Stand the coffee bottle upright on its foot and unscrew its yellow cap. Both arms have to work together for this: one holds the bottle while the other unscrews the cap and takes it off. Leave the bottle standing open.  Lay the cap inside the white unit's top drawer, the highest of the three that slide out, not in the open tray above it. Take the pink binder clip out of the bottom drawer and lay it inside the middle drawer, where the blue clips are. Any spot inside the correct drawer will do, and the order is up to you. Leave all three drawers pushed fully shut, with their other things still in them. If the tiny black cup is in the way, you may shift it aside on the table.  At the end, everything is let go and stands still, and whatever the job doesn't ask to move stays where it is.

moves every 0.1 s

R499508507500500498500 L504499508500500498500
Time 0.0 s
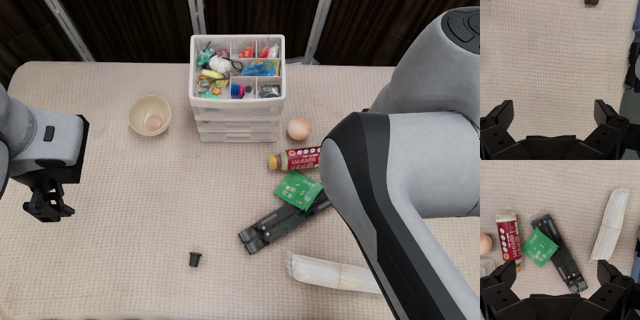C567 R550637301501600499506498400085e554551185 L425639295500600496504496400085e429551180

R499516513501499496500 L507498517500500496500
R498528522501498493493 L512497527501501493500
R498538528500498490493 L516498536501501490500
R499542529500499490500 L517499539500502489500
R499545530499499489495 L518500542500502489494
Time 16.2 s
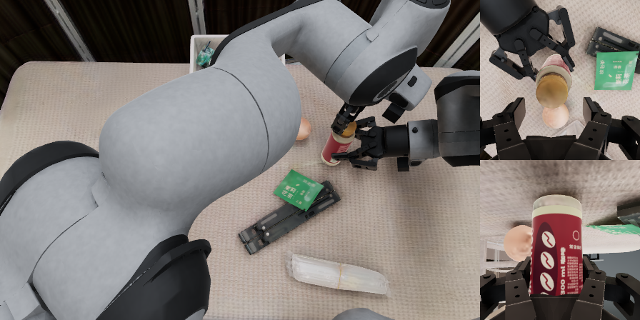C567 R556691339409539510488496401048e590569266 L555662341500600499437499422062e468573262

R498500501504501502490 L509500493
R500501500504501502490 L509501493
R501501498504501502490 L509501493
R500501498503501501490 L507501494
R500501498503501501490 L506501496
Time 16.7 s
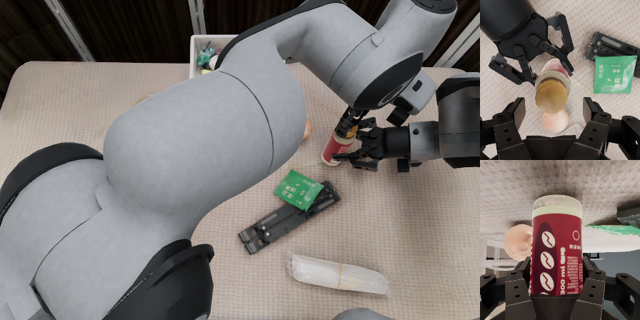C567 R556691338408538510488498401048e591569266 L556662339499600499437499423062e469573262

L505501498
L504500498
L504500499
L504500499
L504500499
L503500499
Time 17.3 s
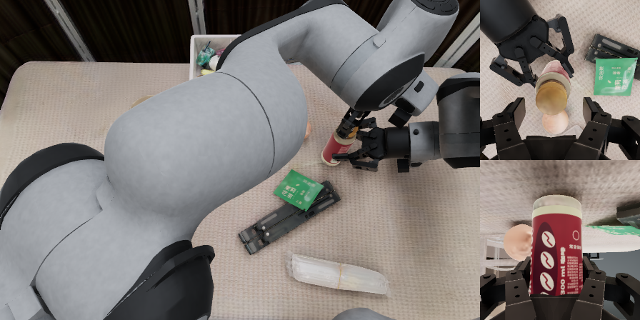C567 R556691338408538510488498401048e591569266 L557662338500600499437499422062e469573262

hold
hold
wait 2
L500509502
L501517503
L501520503
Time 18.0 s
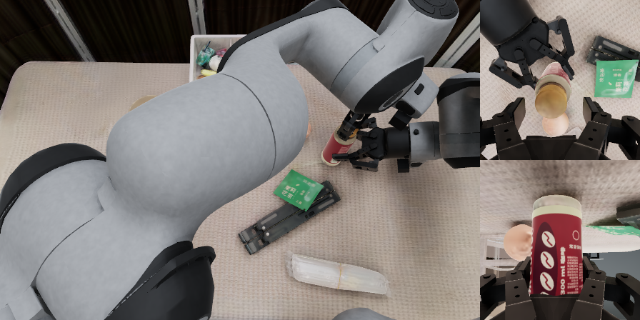C567 R556691338408538510488498401048e591569266 L558664338500600499437500422062e469573262

L501521504
L501517505
L500514506
L500509506501500500460
L500506506501500500460
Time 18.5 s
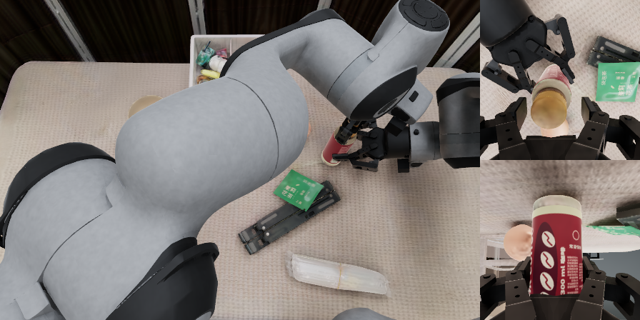C567 R556691338408538510488498401048e591569266 L558668337501600499437500422054e469574262

L500504506501500500460
L500504506501500501460
L498505504500500502460
L497505503500500502465
L497505503499500502465
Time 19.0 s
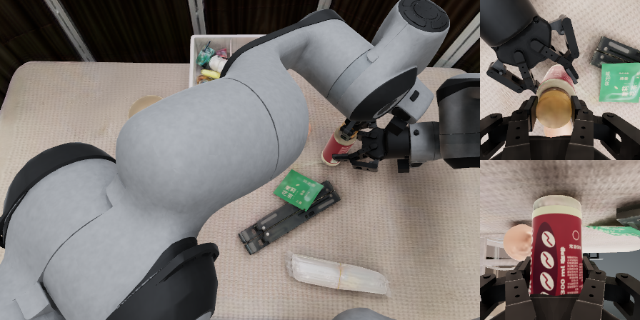C567 R556691338408538510488499401048e591569266 L559668338502600500437501422035e470574262

L497505503499500502465
L497505503
L497505503
L497505503
L497505503
L497505503499478502490
L497505503499456502490
L497505502499439501490
L497505502498431501490
L497505501498428500490
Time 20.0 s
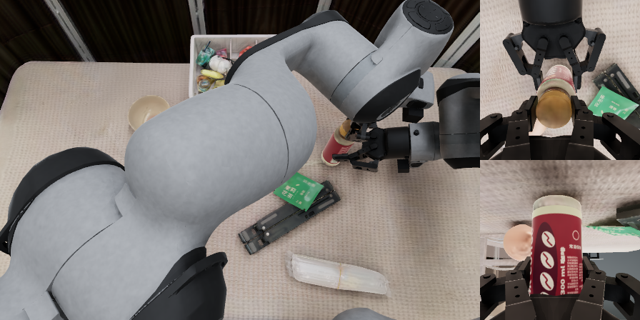C567 R556691338408538510488499401048e591569266 L559668339500600502483502402035e471574261

L496505501498426500490
L496505500498426500490
L496505499498425499490
L497503499497439499490
L497501498497453499490
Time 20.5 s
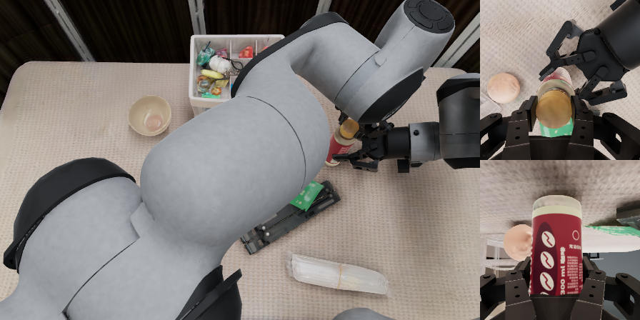C567 R556691338408538510488499401048e591569266 L558667339500600503572502430035e474574258

L497498498497464499490
L498496498497468500490
L498491497497470500490
L498485497497471500490
L499476497497472499490
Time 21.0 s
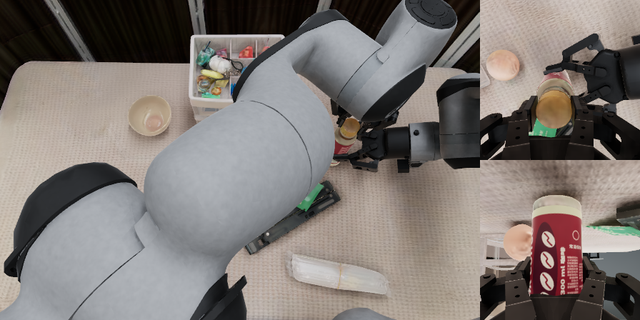C567 R556691338408538510488499401048e591569266 L558666339499600502592501461035e475574256

L499467497497472499490
L499470497498480499490
L501476496498488499490
L504484493497495498490
L505489491497498498490
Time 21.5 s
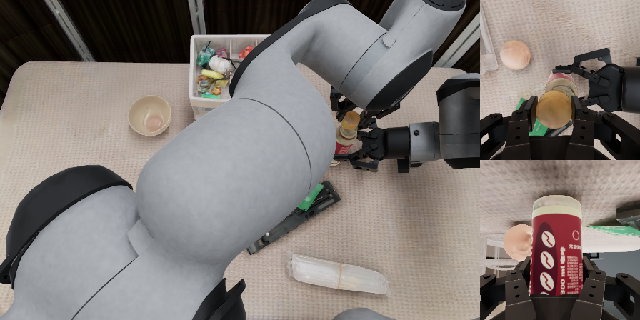C567 R556691338408538510488499401048e591569266 L556660341498600503599503483035e475573255

L506491491497499498490
L506491491497499498490
L505491493497499498490
L503492495
L501495498
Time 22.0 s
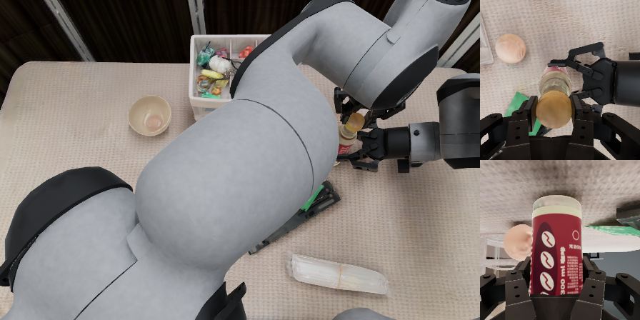C567 R556691338408538510488499401048e591569266 L558658339500600500599500485035e475572255

hold
hold
L499502500
L500502500
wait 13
R498500500 L491493500499500497490
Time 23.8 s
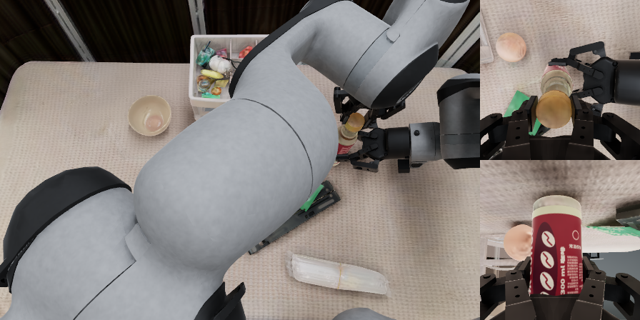C567 R556691338408538511488498401048e591569266 L558658338500600499599500485035e474572255

R498500500 L481486499498500495490
R498500500502501501520 L468480498497499493490
R498500500502501501520 L457475497497498491490
R498500500502501501520 L451472495497498491490
R497497501502500501513 L461477493498499492490
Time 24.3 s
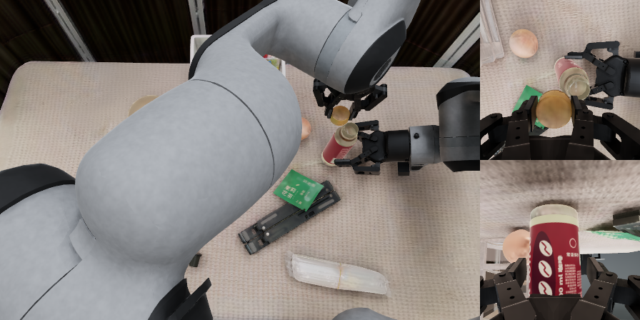C567 R557693337408538511487498401066e592570266 L547652340506600494599493487035e467566253

R496493503502500501518 L461481492498499493490
R496490505502500500514 L461484492499499494490
R497490505502500500510 L456486493499499494490
R497490505 L462488494499499495490
R505489503 L459488495500499495490
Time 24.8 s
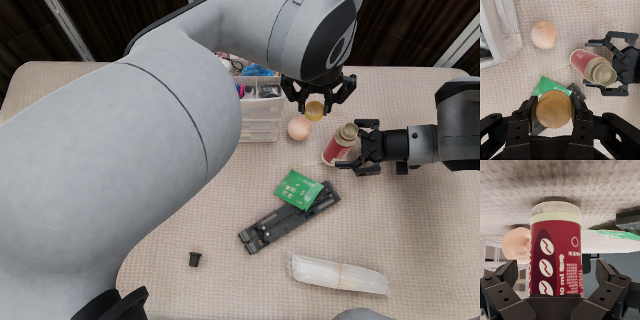C567 R556693338408538511488499401082e592570266 L534647339511599491599488488035e459558250

R513489500 L457488496500500495490
R519489498 L454488497501500495490
R517491496 L461490497501499496490
R521490494 L459490497501499496490
R524489492 L458491497501499496490
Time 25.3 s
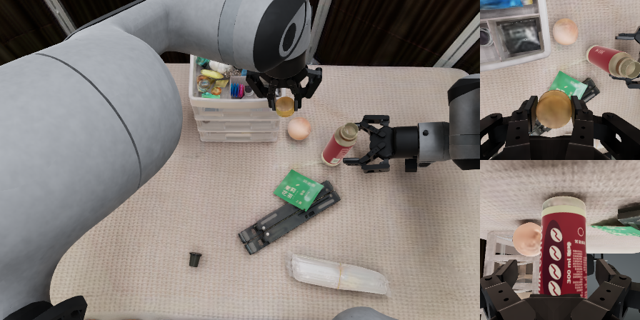C567 R561689339409538514485502401082e592568264 L518644340514598489598484489035e450553246

R529488490498498501500 L454492498502499496490
R525490490498497501500 L461493498502499497490
R527491486500495498500 L460493499502499497490
R529491482502493495500 L459494499502499497490
R531490479504491492500 L455494500502499497490
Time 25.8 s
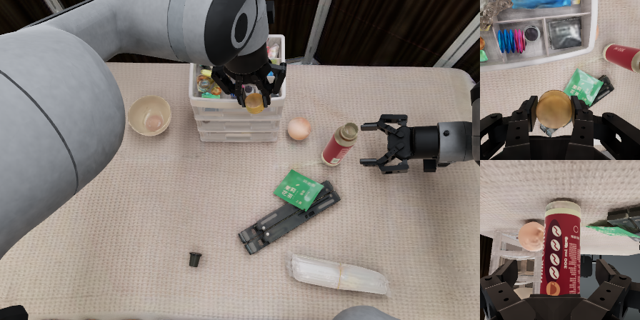C567 R571686337409540514487505401082e593567261 L503643341516598489598483490035e444550243

R527490480504491493500 L462495499502499497490
R519490475504491492500 L461495499503499497490
R512490469505490491500 L460496499503499497490
R508490463506489490500 L456496500503499498490
R504492465504490491500 L462496500503499498490
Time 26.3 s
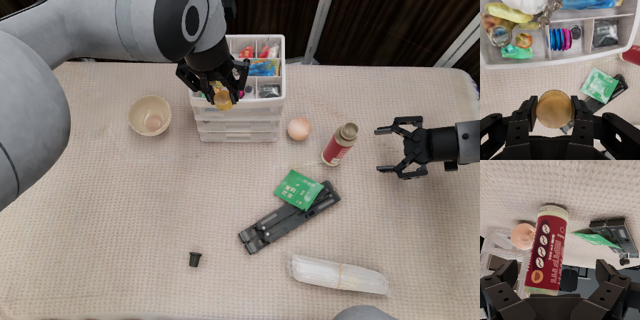C567 R577682331413549509498514401082e589562257 L487642342518598489598481491035e438548240

R497492461504490490500 L461496500504498498490
R491494459505490488500 L459497500504498498490
R486495455506490486500 L455498501504498498490
R487496461504492488500 L461498500504498498490
R481496463504491487500 L460498501504498498490
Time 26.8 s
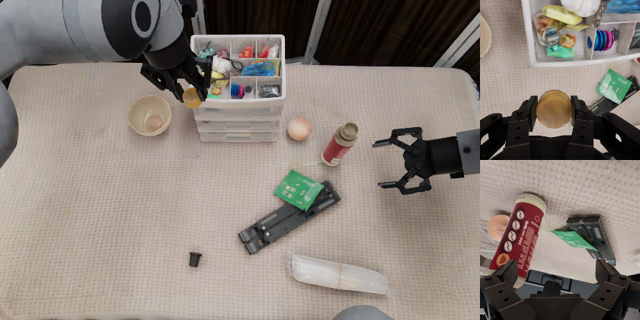C567 R574679320418557505509522403082e580554250 L472642343520598490598479494035e434547237

R477497465504490486500 L459498501505497498490
R473498464505489485500 L455498502505497498490
R477499469504490487500 L462498501505498498490
R475499472504490486500 L461498501505497498490
R473499475505489485500 L460499501505496497490
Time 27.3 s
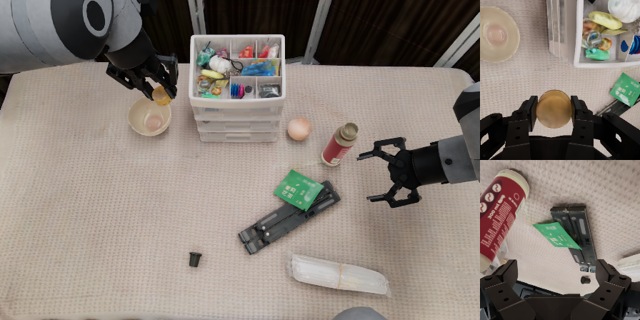C567 R565678313425566501521526406082e569548243 L458642345522597493597478496035e430546235

R470500477506489484500 L458499502505496497490
R463500481508487482491 L460499501505496497490
R458501485509485480491 L465499501505496497490
R468500489508489485495 L479498500505497497490
R467501494508489484494 L490498500504499498490
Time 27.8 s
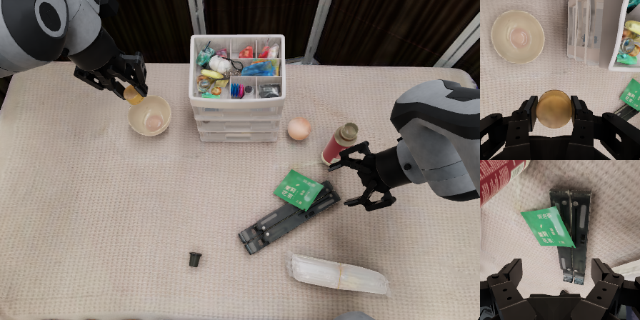C567 R552679308439579496541527413073e554544234 L444642346525597497597475500035e427545233

R467503499509488483494 L498498499503500499490
R476503500507491487500 L501498500503500499490
R470505504508489486494 L501498500503500499490
R468507507509489485494 L501498500503500499490
R475506506507492488500 L501498499
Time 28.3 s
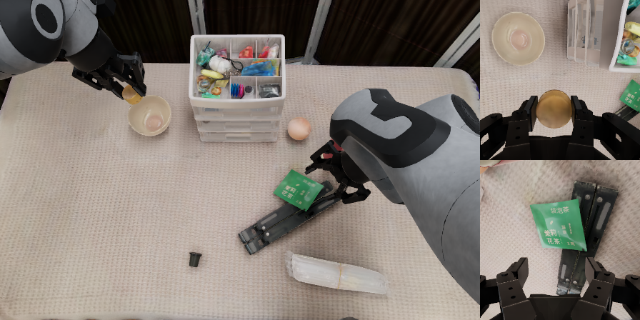C567 R539680310456590497560527425061e544544228 L443642346526597499597474500035e426545232

R470507508507490487493 L501498499
R468509512508489486493 L501498499
R475508510506492489500
R471511512507490488493
R470515514507488486493
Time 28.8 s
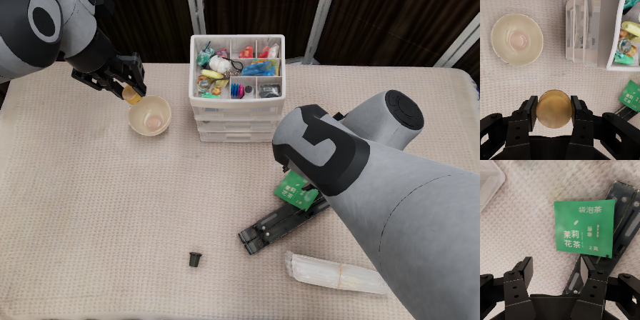C567 R528682315470596503574525437049e541544227 L443641345526597500597474499035e426545231

R476515512506490488500
R470519514507489489494
R467522518509488489494
R473519516507491491500
R473518513506492494500
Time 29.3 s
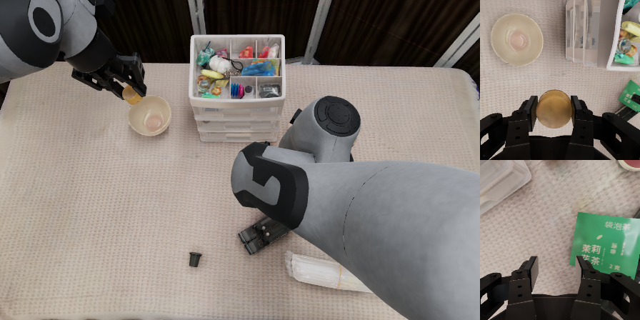C567 R519687320486599510586517452040e542545234 L443642345526597500597474499035e426545231

R476517512505493496500
R478516514506493496500
R476516513507493496500
R477516514507494497500
R477516514508494498500
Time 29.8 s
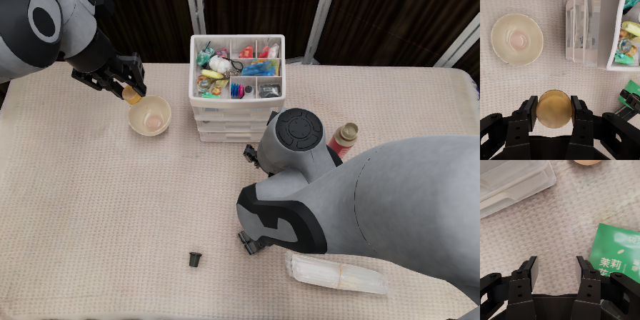C567 R513691324494598519592513464040e546547243 L443642345526597500597474499035e426545231

R478516514508494498500
R479517515508494498500
R480517515508494497500
R481516517508494496500
R482516518508494496500
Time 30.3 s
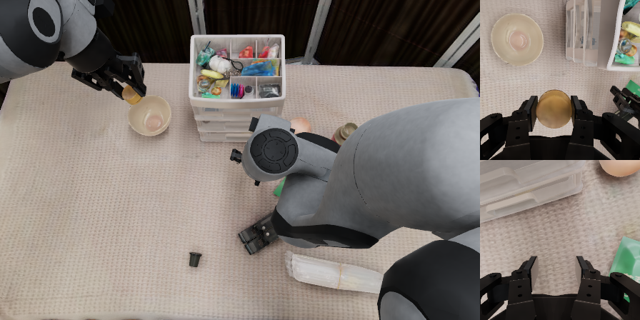C567 R507694327496595530596512475040e546550252 L443642345526597500597474499035e426545231

R483515519509494496500
R482517523511492494500
R483518526513491493500
R485517526513492493500
R486516526512493494500
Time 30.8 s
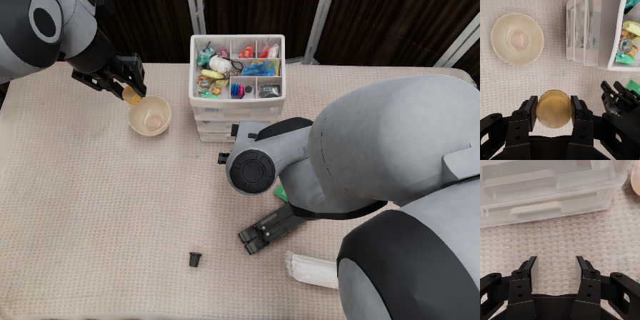C567 R500697332498590543599508489040e541553258 L443642345526597500597474499035e426545231

R488514524511495494500
R490513521510495495500
R491511518509496496500
R491510516508496496500
R492510516507497497500
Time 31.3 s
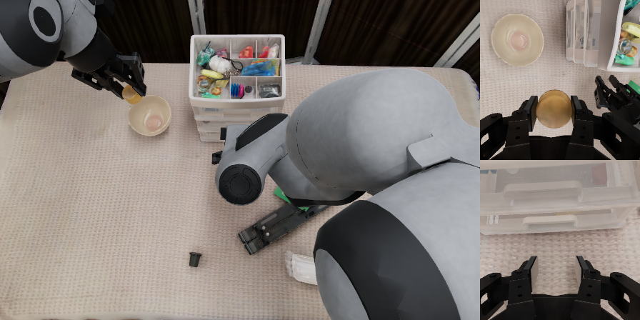C567 R497699336499586552600503496040e538555261 L443642346526597500597474499035e426545231

R492509516507497497500
R493509515507497497500
R495509512505498498500
R496508510504499499500
R497507509
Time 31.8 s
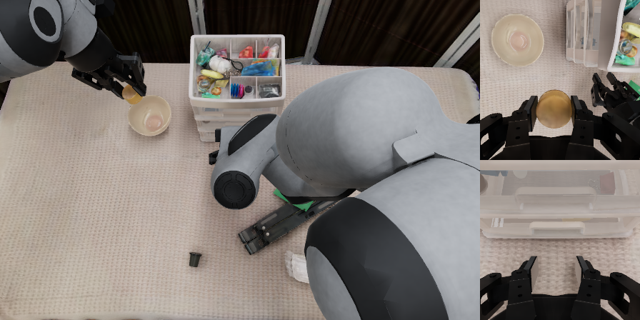C567 R495699338500583555600500500040e537556262 L443642346526597500597474499035e426545231

R498506508
R498506508
R499506507
R498506506
R499505504
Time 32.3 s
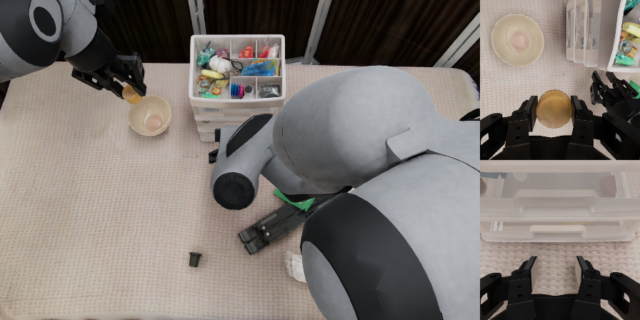C567 R495700339500582557600500500040e536557263 L443642346526597500597474499035e426545231

R499503503
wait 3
R501498499
R501499499
R501499499
R501499499
R501499499
R501499499
R501499499
R501499499
R501499499
R501499499
R501499499
R501499499
R501499499
R502502504
R503505509
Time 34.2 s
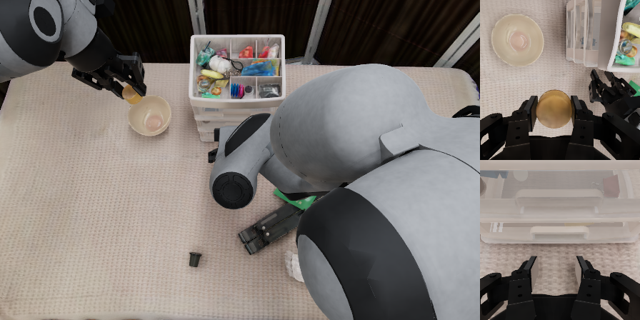C567 R495701340500582557600500500040e536558265 L443642346526597500597474499035e426545231

R503505509
R502506513
R501508515
R500509516
R499510515
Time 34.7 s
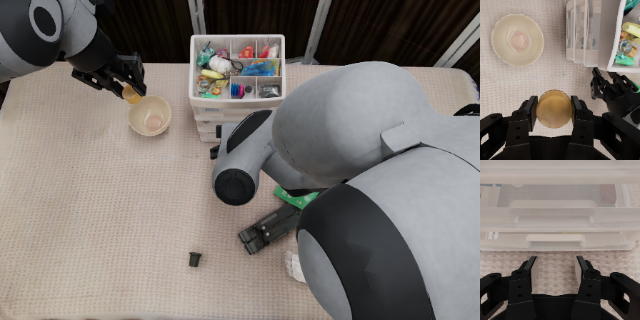C567 R496701343500581558600500499040e536558265 L443642346526597500597474499035e426545231

R499511514
R498510514
R498510515
R499509513
R499509510
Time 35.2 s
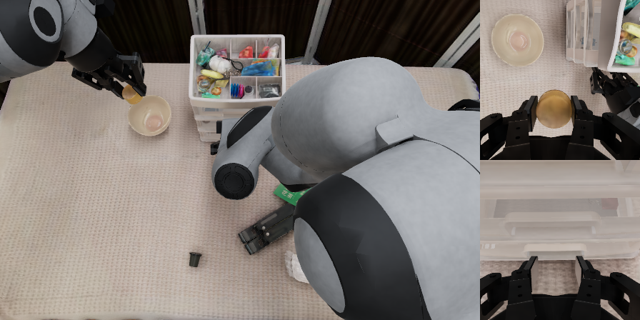C567 R496702346501581559600500499040e536560267 L443642346526597500597474499035e426545231

R499508507
R499508505
R499507505
R499507505
R499507504
R498505503
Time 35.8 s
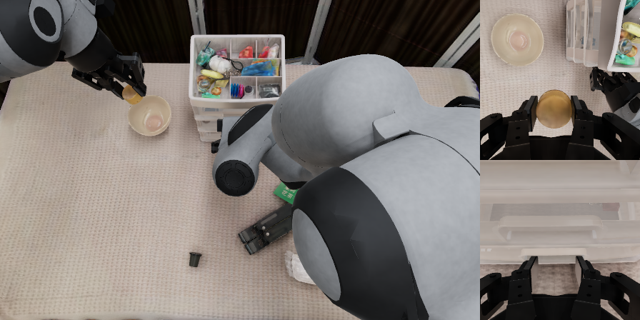C567 R496703347501581558600500499040e536561269 L443642346526597500597474499035e426545231

R498503501
R498501500
R498499499
R499498498
R499498498
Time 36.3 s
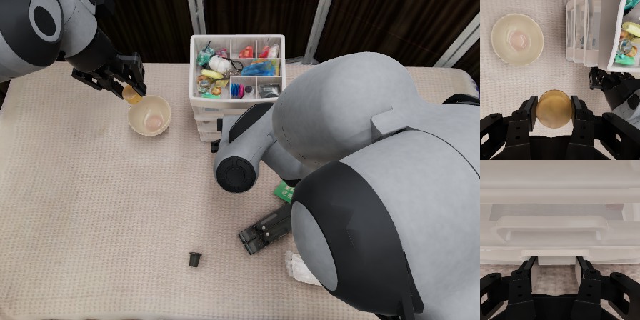C567 R496704348500582557600500500040e536562270 L443642346526597500597474499035e426545231

R499498499
R500498499
hold
hold
hold
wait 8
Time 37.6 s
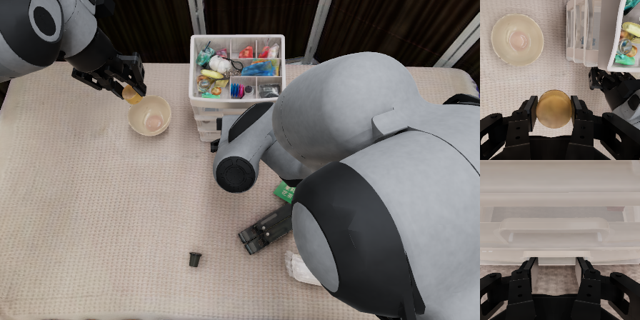C567 R495704348500582557600501500040e536562270 L443642346526597500597474499035e426545231

R501500498
hold
hold
hold
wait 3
R500500501500500500506
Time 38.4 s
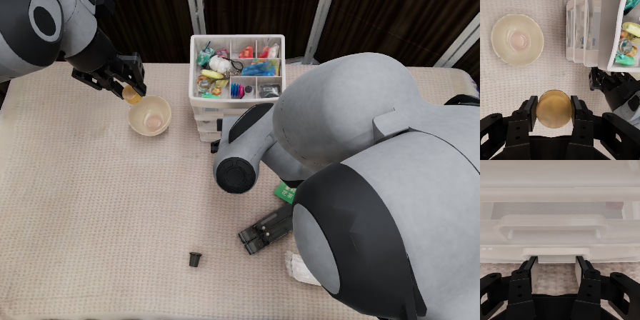C567 R496704347500582557600501500040e536562269 L443642346526597500597474499035e426545231

R500500501500500500506
R500500501500500500512
R500500501500500500508
R500500501500500500505
hold
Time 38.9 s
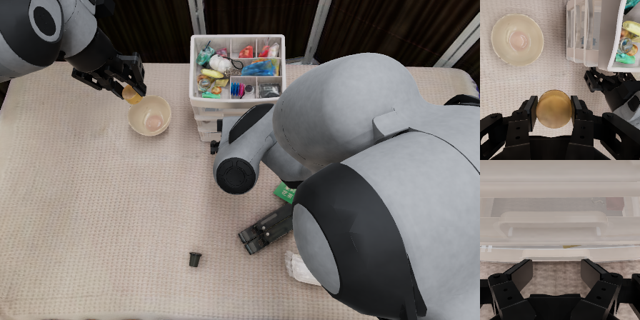C567 R496704347500582557600500500055e536561269 L443642346526597500597474499035e426545231

R501499494
R502500486
R502501476
R502501469
R502501464
